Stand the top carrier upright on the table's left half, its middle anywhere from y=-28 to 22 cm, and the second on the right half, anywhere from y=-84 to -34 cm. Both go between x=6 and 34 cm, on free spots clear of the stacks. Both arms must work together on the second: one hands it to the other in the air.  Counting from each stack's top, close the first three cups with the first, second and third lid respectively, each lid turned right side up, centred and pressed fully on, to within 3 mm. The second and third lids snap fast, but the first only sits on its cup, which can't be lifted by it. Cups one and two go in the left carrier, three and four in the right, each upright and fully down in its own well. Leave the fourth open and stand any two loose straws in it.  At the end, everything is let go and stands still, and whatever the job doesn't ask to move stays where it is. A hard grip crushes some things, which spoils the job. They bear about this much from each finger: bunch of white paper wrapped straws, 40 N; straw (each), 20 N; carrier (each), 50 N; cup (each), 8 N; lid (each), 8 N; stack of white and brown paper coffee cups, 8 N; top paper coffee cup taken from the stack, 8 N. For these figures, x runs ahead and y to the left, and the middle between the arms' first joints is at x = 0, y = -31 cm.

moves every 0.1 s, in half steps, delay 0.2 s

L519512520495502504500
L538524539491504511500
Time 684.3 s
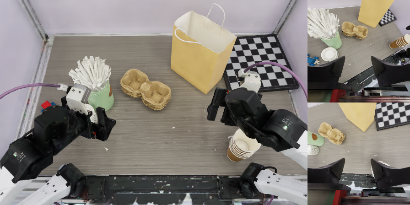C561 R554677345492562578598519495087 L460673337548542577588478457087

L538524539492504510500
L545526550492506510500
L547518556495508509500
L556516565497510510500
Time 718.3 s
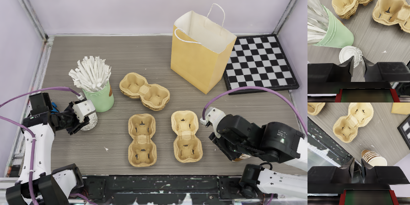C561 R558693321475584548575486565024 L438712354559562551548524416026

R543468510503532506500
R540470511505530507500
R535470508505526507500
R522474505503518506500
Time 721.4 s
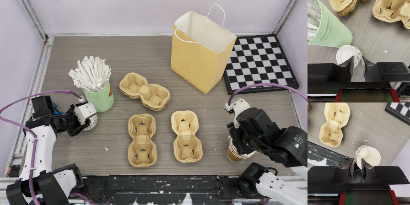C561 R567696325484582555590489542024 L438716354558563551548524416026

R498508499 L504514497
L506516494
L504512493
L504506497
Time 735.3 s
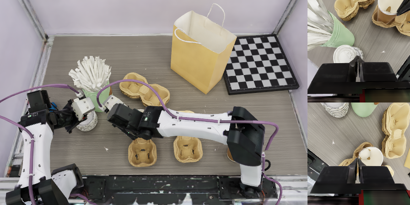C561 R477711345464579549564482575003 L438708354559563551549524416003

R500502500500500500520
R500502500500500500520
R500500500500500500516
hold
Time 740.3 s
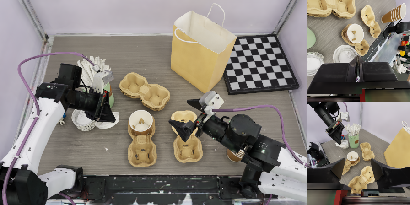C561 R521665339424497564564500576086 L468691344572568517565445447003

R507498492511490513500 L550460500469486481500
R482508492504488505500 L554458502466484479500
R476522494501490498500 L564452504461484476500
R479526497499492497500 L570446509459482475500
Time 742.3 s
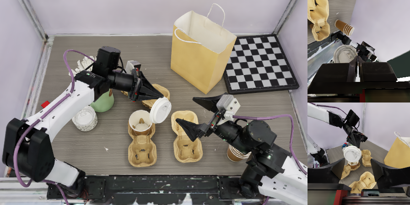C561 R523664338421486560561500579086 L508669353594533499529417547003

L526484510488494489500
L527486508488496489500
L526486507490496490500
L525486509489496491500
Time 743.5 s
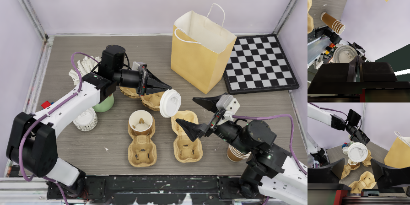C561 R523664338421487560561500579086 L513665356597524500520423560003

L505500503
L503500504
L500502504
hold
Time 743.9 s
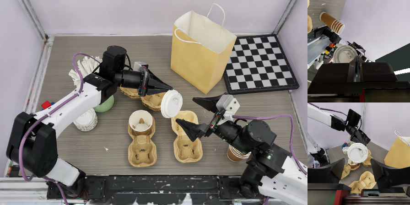C561 R523664338421487560561500579086 L514665356597524500519422559003

hold
hold
hold
hold
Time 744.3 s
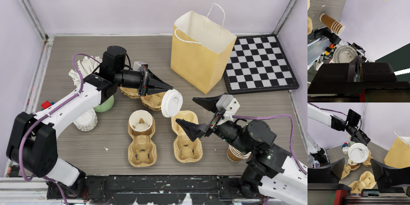C561 R523664339421487560561500579086 L514666357597524501519422559003

R495494504501500503500
R488490509503500504500
R481492514
R478486520505500507500
R478482520507500508500
R479478518509500509500
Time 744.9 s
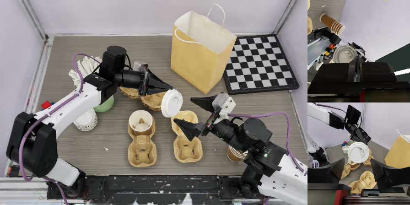C561 R520667341421491561561500579086 L514666357597524501519422559003

R484478516509502509500
R486478513509502509500
R492476510509502509500
R493478508509500509500
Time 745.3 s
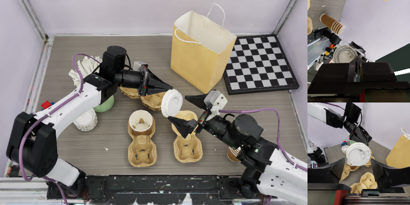C561 R517668343421491561561500579086 L514666357597524501519422559003

R493480508507500508500
R493484508507500508500
R494490511504502505500
R498488508506502506500
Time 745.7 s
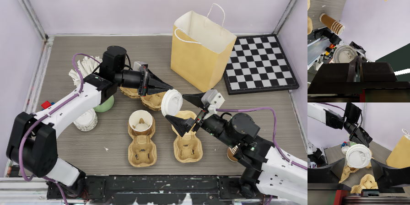C561 R515668344421490560561500579086 L514666357597524501519422559003

R502486505506502506500
R504482502505502507500
R504482502505502507500
R504482502506502506500
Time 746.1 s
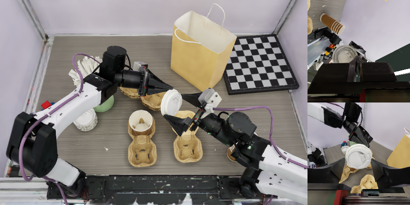C561 R514669345421491560561500579086 L514666356597524501519422559002

R504482500506500506500
R504484500506500506500
R504488500
R504494502
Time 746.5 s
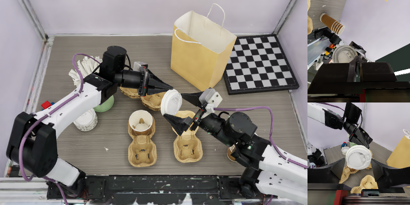C561 R514668345421489560561500579086 L514666356597524501519422559002

hold
hold
hold
hold
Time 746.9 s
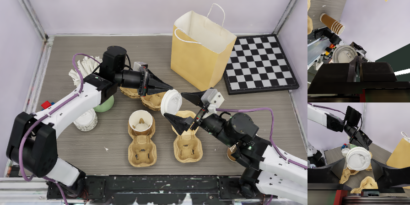C561 R514667345421486560561500579086 L514666356597524501519422559002

R499506502
R498508504
R500508504
R500506504
R498502504498500499489
R499500502500500500489
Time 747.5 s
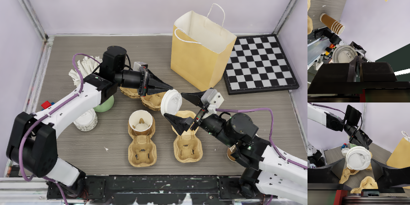C561 R514668345421486560561500580086 L514666356597524501519422559002

R497500501500500500491
hold
hold
hold
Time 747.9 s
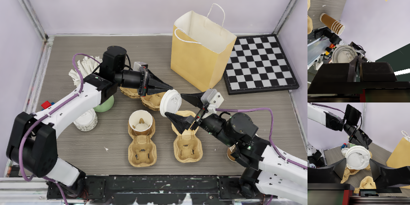C561 R514668345421486560561500579077 L514666356597524501519422559002

hold
hold
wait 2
L500498500500500500524
L500498500500500500524
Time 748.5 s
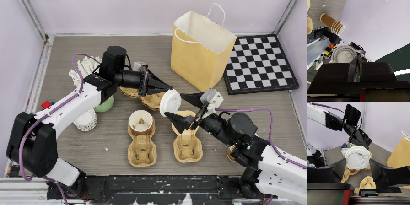C561 R514668345421486560561500579077 L514666356597524501519422559002

L500498500500500500518
hold
hold
hold
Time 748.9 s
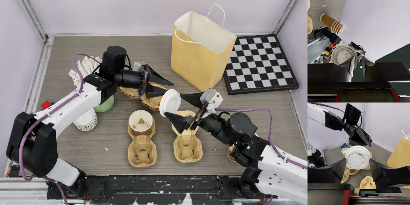C561 R514668345421487560561500579077 L514666356597524500519422560026

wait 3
L484504512
L470512522
R513492493 L454512525510506503500
R523488483 L443514525518508508500
R520492484 L441506511531516515500
R515500490 L444496501539520517500
R492528502488500484500 L446498491543524521500
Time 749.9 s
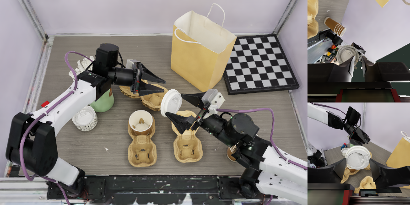C561 R517665343422483560561500579077 L506666361596527503521419555026

R476552510479500472500 L442508484544524524500
R464562512471500461500 L442516481543526526500
R458560514467500457500 L439522482544524529500
R457562511466498454500 L440526485544524529500
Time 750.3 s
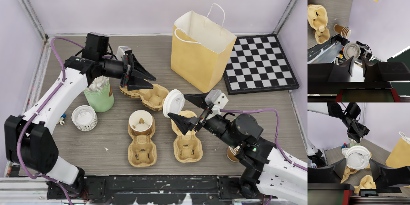C561 R514668344421494561561500579077 L497662360593536502534411529026

R459568512465498451500 L436530488545522530500
R463574509464498450500 L437532490545522530500
R463572505464498450500 L436534492547522531500
R465570501464498450500 L437536495547522531500
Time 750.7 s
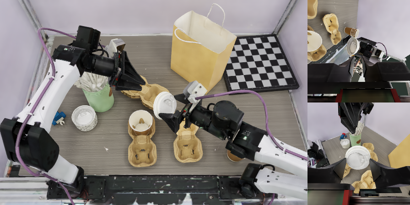C561 R508675347421517559560500580077 L489662358589545503545411508026

R468570500464500450500 L436538496549522532500
R470564500465500451500 L434538495550522530500
R470564500463500452500 L434534495553522529500
R472568496463500452500 L433530493555522528500
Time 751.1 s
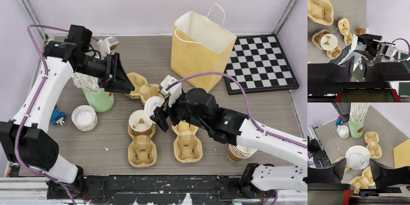C561 R500684350428544553559498581077 L481667357583556505556418485026

R475568495461500451500 L433534493555522528500
R475568491462500449500 L433546493553522529500
R478566490462500449500 L432556495550522530500
R479564488462500449500 L432562499548522529500
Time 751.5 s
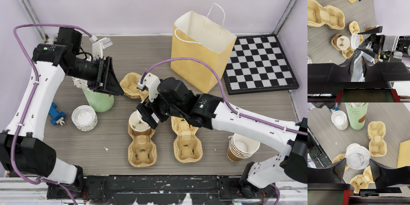C561 R493692353440566544558499581077 L472670355577562514561433459026

R484564487460500448500 L434562504551522528500
R499548481469500460500 L434564507553522529500
R514534475477500471500 L437564511555522528500
R529518468485500482500 L436566513557522529500
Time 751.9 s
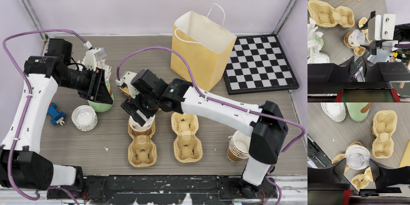C561 R485700356454582534558499581077 L463678353571567522564450441026

R522502473490500490500 L436568517557522529500
R512498479492500493500 L435572519557522529500
R508496482493500496500 L436574522557522529500
R506494485 L436578522557524529500
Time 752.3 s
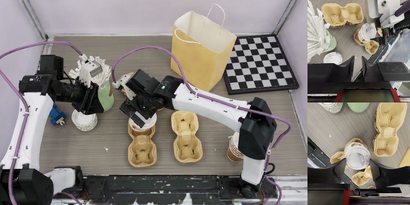C561 R488703354460587530558498581077 L454687351566568532563474427026

R503494490 L437578522557524529500
R501496494 L442574523552524526500
R499496497 L453566522546522523500
R498494499 L465552522540520518500
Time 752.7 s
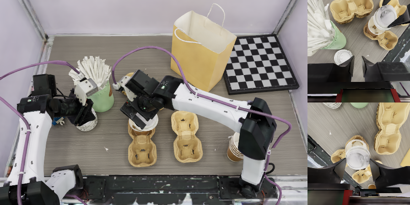C561 R489703352462588528558499581077 L444700351560567544559500419026

R497494501 L483534518530518512500
R497494501 L491526516522514505500
R499494502 L497522514517512502500
R499496502 L497528510512510500500
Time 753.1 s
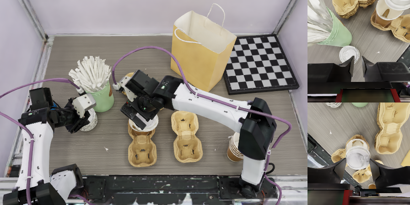C561 R489703352462588528558500581077 L439707353556566550553518417026

R499496502 L499526506508508498500
L501522507508506498500
L502522505506506497500
L503524504505506498500
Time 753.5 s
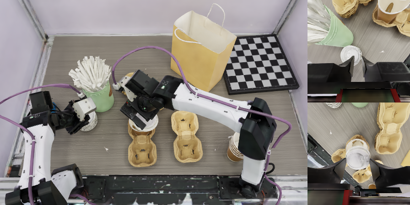C561 R489703352462588528558500581077 L438710353556565551551522417026

L502522505505506498500
L503518504504504497500
L503512504502504496500
L505508503501504494500
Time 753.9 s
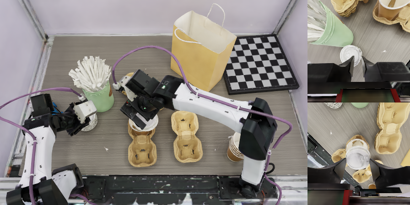C561 R489702352461588528558500581077 L438713353556564552549525417026

L505506503500504496500
L506506501498502495500
L507508499498502495500
L505508498498502495500
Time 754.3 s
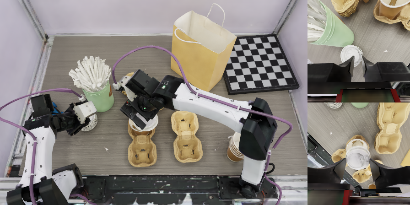C561 R489702352461588528558500581077 L437713354556564553549526417026

L505508498
L503504499
hold
hold
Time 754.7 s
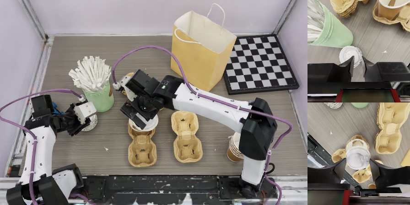C561 R489702352461588528558500581077 L438714354558563552549524416026

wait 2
R491508504502500501500 L499508497
R484514507505500503500 L500516496
R482516508 L500516496
R484524507 L498516499
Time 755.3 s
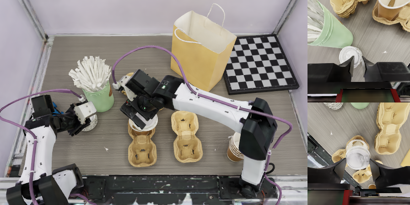C561 R488701352459586529558500582077 L438716353559563551549523416026

R490532506503502499500 L498512504
R493538505 L498514504
R496542503 L499512502
R503540499498502492500 L499512502
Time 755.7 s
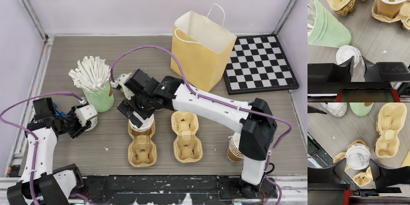C561 R485701353455584531557500582077 L438718352558563551549523416026

R505540498498502492500 L498514504
R508542498496502491500 L499514502
R508542498496502491500 L498510504
R510542499496502491500 L498502504
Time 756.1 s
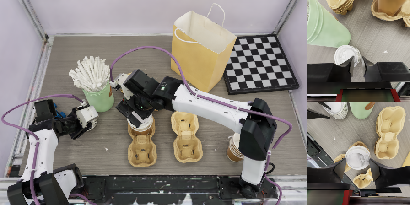C561 R484701354454583532557500582077 L439720352558563551549523416026

R508536498496502491500 L498500504
R507528499498502492500
R504514500
hold
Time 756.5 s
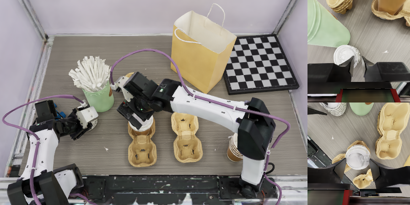C561 R485705353458585530558500582077 L438721353558563552549524416026

hold
R499496497
R499496497
hold
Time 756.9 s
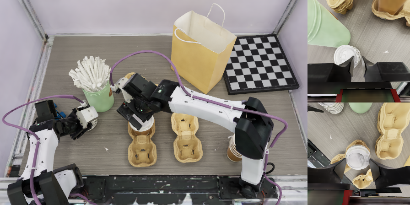C561 R485706353459586531558499581077 L438721353558562552549524416026

hold
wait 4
R502500501 L500500500500500500479
R501502503 L500500500500500500479
R499506502 L500500500500500500486
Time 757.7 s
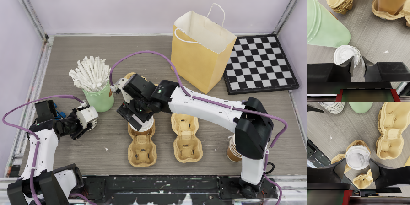C561 R485706353459586531558499581077 L438721353558563552549524416011

R498508504
R498512504
R497516505
R498520504
R497520505
